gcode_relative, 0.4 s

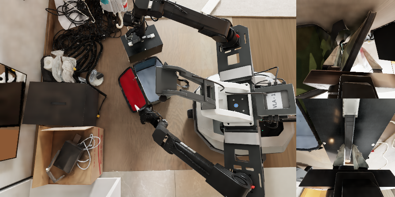R 376 -482 197, -2 2 -100, 39 -92 -2, 19. L 386 -53 76, 55 -62 -56, 83 45 31, 59. Camera 328 113 1193, 0 -18 -98, -100 -1 0

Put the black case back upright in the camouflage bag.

T1 G91 G1 X0.8 Y-0.8 Z43.3 A0.0 B0.0 C0.0 S0.0
T2 G91 G1 X0.0 Y0.0 Z0.0 A0.0 B0.0 C0.0 S59.9
